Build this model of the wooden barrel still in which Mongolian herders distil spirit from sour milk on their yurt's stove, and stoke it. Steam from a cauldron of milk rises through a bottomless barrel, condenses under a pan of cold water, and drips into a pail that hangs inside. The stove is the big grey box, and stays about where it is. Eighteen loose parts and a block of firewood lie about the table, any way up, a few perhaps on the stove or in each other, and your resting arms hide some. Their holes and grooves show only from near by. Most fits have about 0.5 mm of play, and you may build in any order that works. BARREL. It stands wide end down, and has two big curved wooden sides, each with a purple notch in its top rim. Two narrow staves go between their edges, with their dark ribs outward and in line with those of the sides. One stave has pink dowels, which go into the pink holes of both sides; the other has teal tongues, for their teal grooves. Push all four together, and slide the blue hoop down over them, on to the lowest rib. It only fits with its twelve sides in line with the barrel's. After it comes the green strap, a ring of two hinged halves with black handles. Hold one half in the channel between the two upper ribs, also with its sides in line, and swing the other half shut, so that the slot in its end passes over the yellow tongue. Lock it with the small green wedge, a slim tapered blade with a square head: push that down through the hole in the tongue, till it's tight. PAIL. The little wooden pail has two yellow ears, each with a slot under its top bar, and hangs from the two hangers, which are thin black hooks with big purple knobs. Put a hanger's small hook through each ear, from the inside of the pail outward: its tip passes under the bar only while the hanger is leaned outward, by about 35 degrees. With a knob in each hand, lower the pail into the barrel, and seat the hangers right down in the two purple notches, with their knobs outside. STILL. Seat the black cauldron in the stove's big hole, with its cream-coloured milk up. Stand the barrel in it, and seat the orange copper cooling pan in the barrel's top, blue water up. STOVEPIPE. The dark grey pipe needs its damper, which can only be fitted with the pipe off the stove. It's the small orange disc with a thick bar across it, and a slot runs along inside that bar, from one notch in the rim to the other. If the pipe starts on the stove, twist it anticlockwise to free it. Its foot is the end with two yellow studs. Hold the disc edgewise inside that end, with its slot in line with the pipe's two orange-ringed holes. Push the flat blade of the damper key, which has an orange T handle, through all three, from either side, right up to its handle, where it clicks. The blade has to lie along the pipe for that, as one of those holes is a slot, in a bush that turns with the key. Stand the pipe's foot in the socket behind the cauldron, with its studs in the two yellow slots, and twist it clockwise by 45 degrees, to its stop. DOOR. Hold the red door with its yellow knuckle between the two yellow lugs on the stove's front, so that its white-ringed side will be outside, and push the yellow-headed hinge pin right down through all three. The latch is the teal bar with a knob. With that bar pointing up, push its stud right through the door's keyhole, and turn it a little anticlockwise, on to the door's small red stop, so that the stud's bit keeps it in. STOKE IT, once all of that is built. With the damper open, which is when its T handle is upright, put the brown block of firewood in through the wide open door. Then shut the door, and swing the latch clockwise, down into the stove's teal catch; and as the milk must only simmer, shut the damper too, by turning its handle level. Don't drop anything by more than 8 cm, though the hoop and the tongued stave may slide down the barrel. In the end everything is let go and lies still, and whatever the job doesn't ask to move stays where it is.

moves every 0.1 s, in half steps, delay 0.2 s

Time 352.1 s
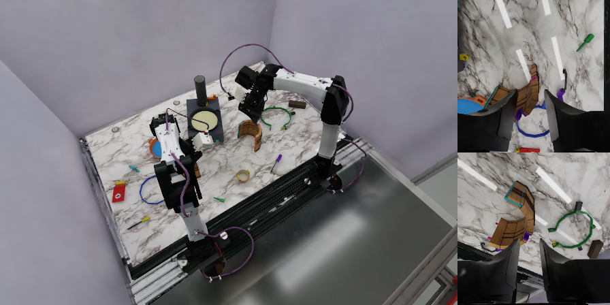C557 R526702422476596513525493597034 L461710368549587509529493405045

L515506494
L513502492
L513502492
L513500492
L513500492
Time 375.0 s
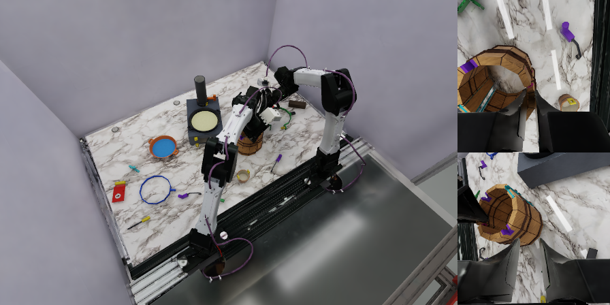C557 R533709433415540466483540590034 L528712399547588511536492407011

hold
hold
hold
hold
L497500498
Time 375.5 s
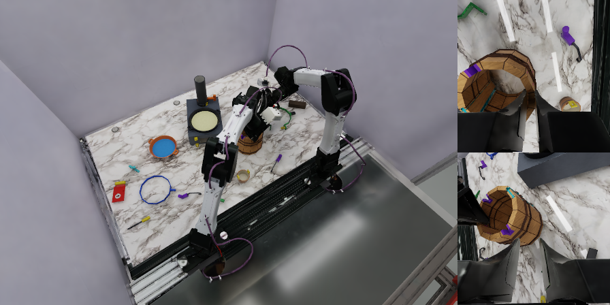C557 R533709433415540466483540590034 L529712400549587512536493407011

L495500496
L495500496
L495500496
L495500496
L497500498
hold
L498500499
L500500500
hold
L502500501
L503500502
L503500502
L503500502
hold
L503500502
hold
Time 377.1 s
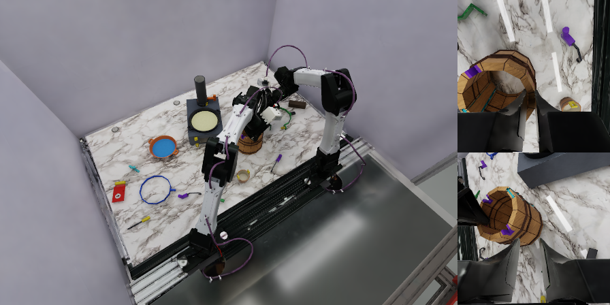C557 R533709433415540466483540590034 L529712400549587512536492407011

hold
hold
hold
hold
hold
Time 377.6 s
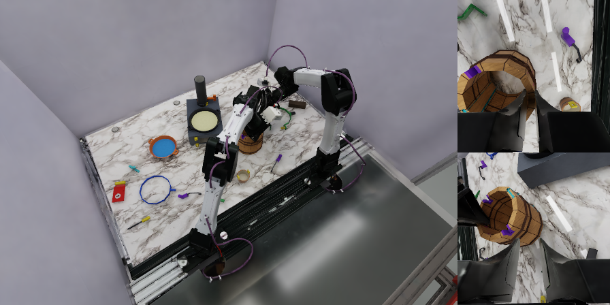C557 R533709433415540466483540590034 L530712400549587511536492407011

hold
L502500501
L503500502
L503498502
hold
L500498503
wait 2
L497498500
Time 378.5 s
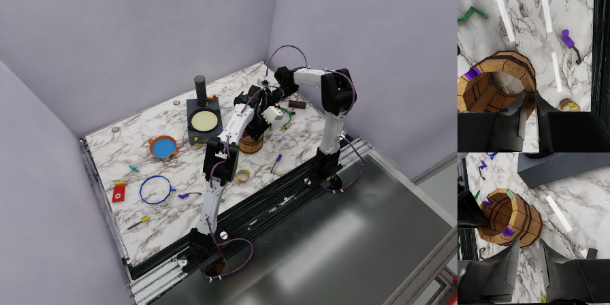C557 R533709433415540466483540590034 L531712401549587512536492407011

L497498500
hold
L499498502
hold
hold
hold
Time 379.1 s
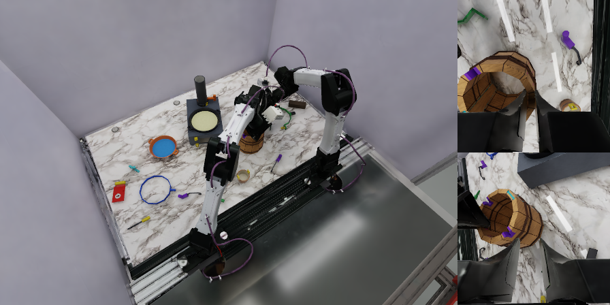C557 R533709433415540466483540590034 L531712401549587511536492407011

hold
L499498502500500500523
L499498502500500500523
L497498500500500500521
L497500498
L498500496
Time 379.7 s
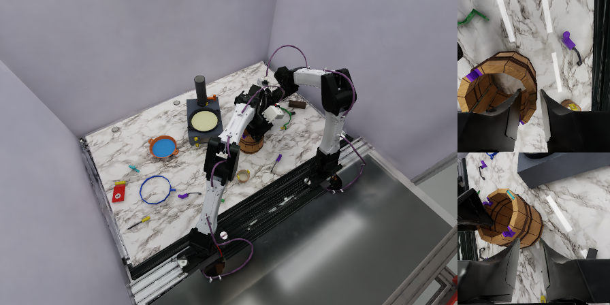C557 R533709433415540466483540590034 L531712401549587512536492407032

L498498496
L498500496
L494492495
L489484494
L485476494
L480466493
L472440491
L458418489
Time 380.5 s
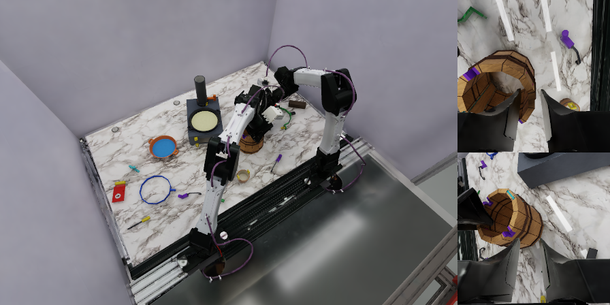C557 R533709433415540466483540590034 L531711400548587510536491407033

L460428490
L470448490
L482474484
L492478487
L496476492
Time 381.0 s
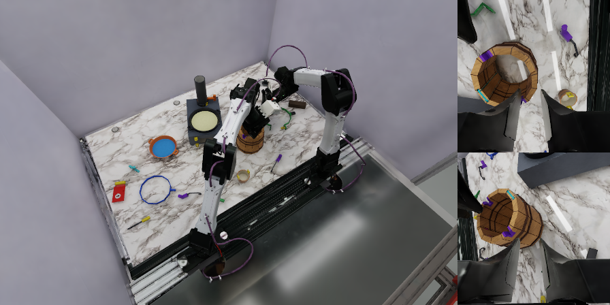C557 R533709433415540466483540590034 L526704400547587511537492407033

L496476495505502496500
L498476496505502496500
L498476499505502496500
L498482499
L498494499
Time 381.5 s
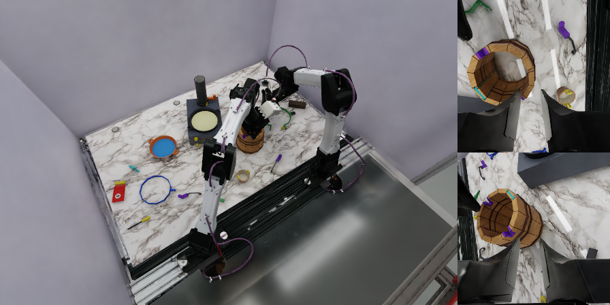C557 R533709433415540466483540590034 L526703399547587511536492407033

hold
hold
hold
hold
R513508502492506494467 L506472499510500497467
R526518505483512490467 L512442497522500494467
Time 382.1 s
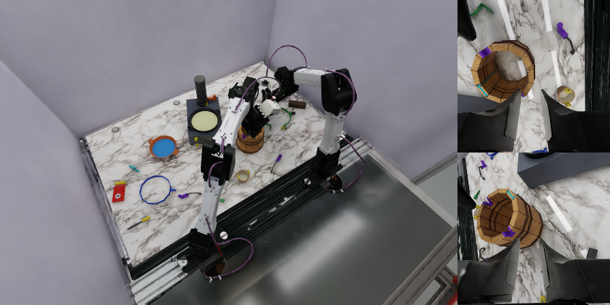C557 R533709433415540466483540590034 L525701399548587511535493407033

R536524505476516485478 L515422496528500493479
R539536501470518480500 L508410493534498491500
R536548492465518477500 L499412494536496489500
R534556485465518474500 L493432490530494490500
R507568473469510472500 L472450487524488491500
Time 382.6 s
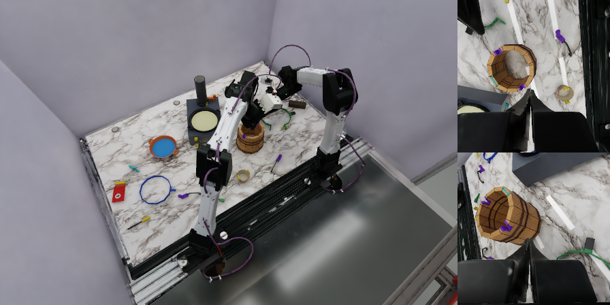C557 R537709435413540470491546588000 L525688397552582523535503406000

R483574465476504472500 L454466488518482489500
R463580463482498474500 L440480483514480488500
R467566471490496480500 L432502484508476486500
R478546486495500486500 L436524482505476484500
R493528502499502492500 L443542480502478484500
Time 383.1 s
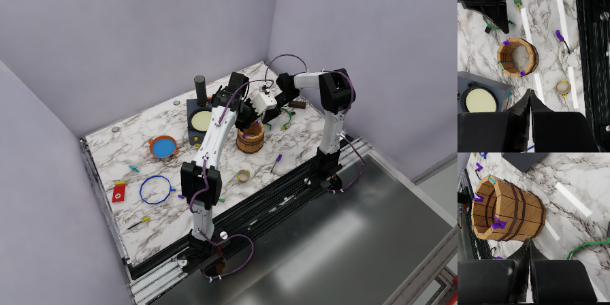C557 R537718429418546467501560580000 L516677390555575536541513410000

R498522503500502493500 L461564496499478484500
R500520503499502494500 L475578517499480484500
R502520501499502494500 L490590530498482486500
R503518500 L502596544498484489500
R501514498 L511592553500484490500
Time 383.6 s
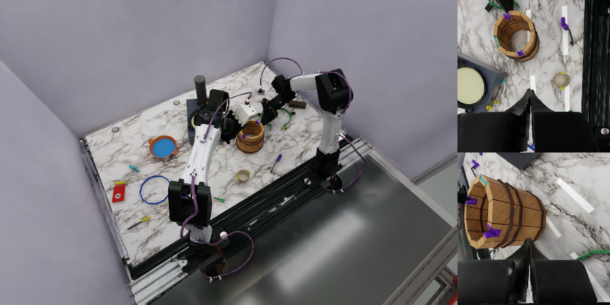C557 R535721428419548466503561579000 L505683383555572542552510415000

R501508498 L519592562500486490500
L516576552498488493500
L520588547495490494500
L522594541494490495500
L525602541494490495500
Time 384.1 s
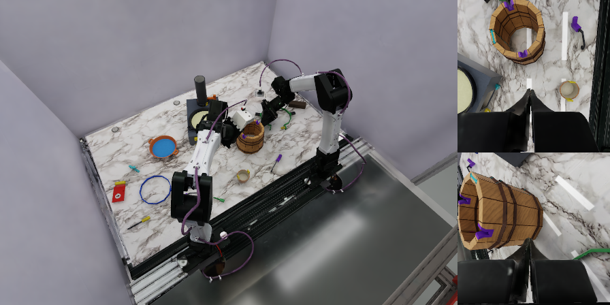C557 R535723429420550467505561579000 L506698389556570545558506419000

L522594534491490498500
L521588528493490500500
L519574524496490499500
L515574521496490499500
L512574517494490501500
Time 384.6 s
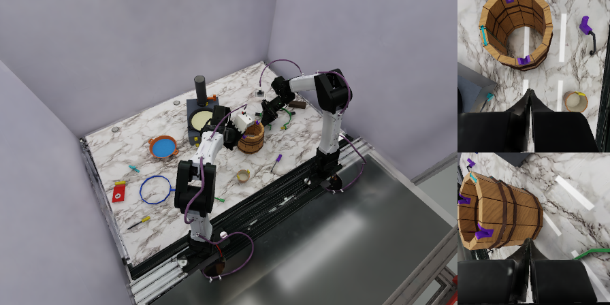C557 R535723429420550467505561579000 L508710393556569545561503420000

L509570514493492502500
L510564513493492502500
L509560512493492502500
L508562509493492502500
L508562506493492502500
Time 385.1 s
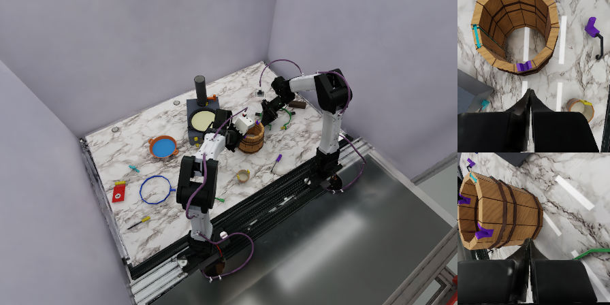C557 R535723429420550467505561579000 L510715395557568546562502421000

L506562505492492504500
L506556505492492504500
L504550505493494502500
L503546502493494502500
L502544501493494502500
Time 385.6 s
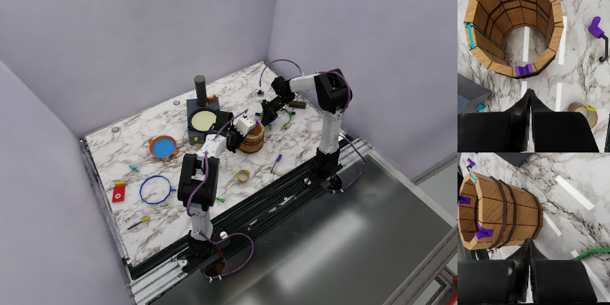C557 R535723429420550467505561579000 L511718396556569546563501422000

L502546501492494504500
L501546498492494504500
L501542498492494504500
L501526498496496502500
L500506503
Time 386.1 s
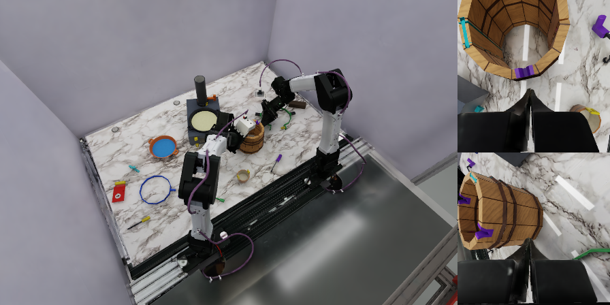C557 R535723429420550467505561579000 L511722396555570546564500423000

L500494507
L500494503
hold
R495498494 L506498505
R490498487 L512496511
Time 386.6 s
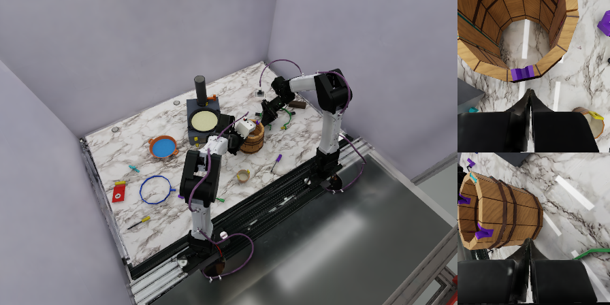C557 R535723429420550467505561579000 L511724396554571546565500424000

R488498489 L512496511
R484492491 L514496515
R482486497506500502500 L513490522
R482486497506500502500 L514484528
R486484499508500503500 L514480528
R487486500506502502500 L511478526
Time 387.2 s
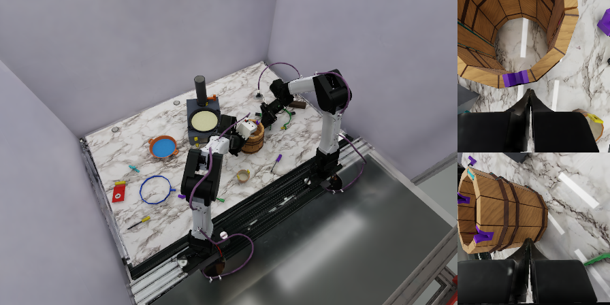C557 R534725425421550464505563577000 L513726396554572544565499424000

R492488501506502502500 L509480522
R490488503506502502500 L507480520
R492488501506502502500 L508482519
R492488501506502502500 L508484519
R492488501506500502500 L508484516
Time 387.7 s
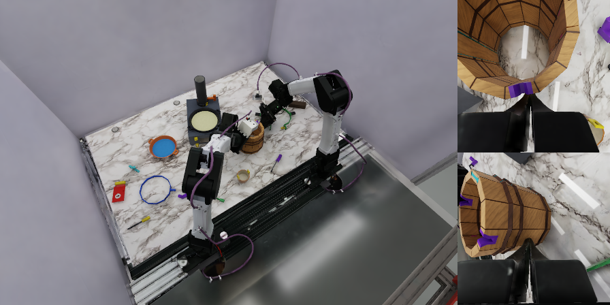C557 R533724424421549464505563577000 L514725398554571545565499424000

R492488501 L505486514
R493488502 L504486511
R492488504 L504486511
R493488502 L504486511
R493488502 L504486511
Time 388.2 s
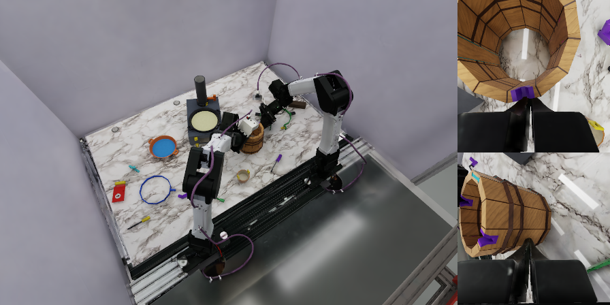C557 R533724424420549465505563578000 L515725399554571545565499424000

R493490502 L504486511
R494492501 L504488511
R496496502 L504488511
L506490509506502499500
L506490509506502499500
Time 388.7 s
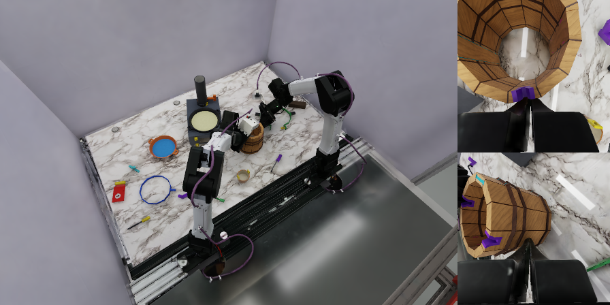C557 R532723424421550466505561579000 L514725399553572544565499424000

L506490509506502499500
L506490509504502498500
L506490509504502498500
L507492508504502498500
L505494506505502496500
L505494506505502496500
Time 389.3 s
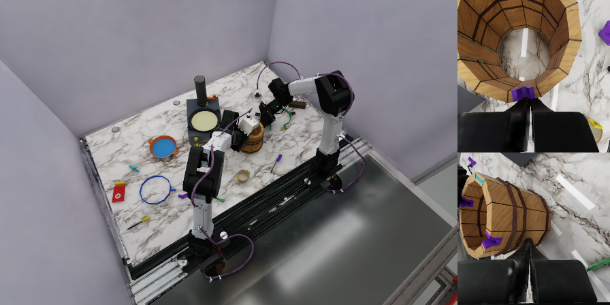C557 R532723424421550466505561579000 L514724399553573544565499424000

L505494506504502498500
L505494506
L504496505
L505496504
L505496504
R499500494 L505496504
R499500494 L503496502
R499500494 L503498502
R499500494 L503496502
R499500494 L503498502
R499500494 L503498502
R501500496 L503496502
R500500497 L503498502
L503498502
R500500500 L500498500
R502500504 L500500497
R504502508 L496500495
R506502509 L493502492
R518504519 L481506476
R530504527 L467508461
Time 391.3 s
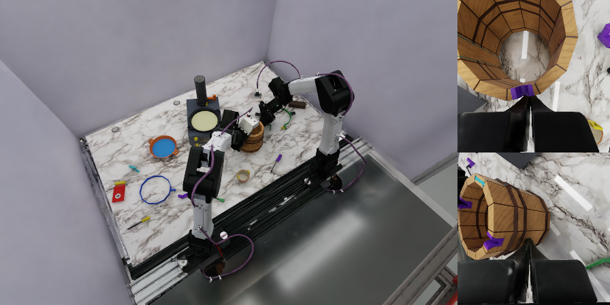C557 R532723426420551467505559581000 L515723400554571545565499424000

R529504524 L464510458
R539482531 L451484441494496505500
R551464545502504494500 L438462429490494507500
R547468545505504494500 L436476428484492508500
R542490531506504492500 L442506430477490511500
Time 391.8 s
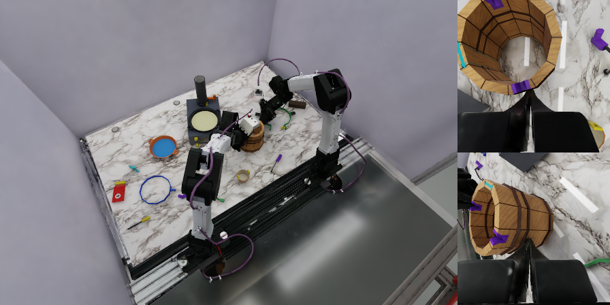C557 R533719428419547464501563578000 L516719400559565549561503421000

R533516509502500491500 L451550429468490513500
R528524506501500488500 L455576427460490513500
R526524509504500491500 L455578427459490515500
R523524512504502491500 L456576428459490515500
R520522513506502492500 L459568435463490513500
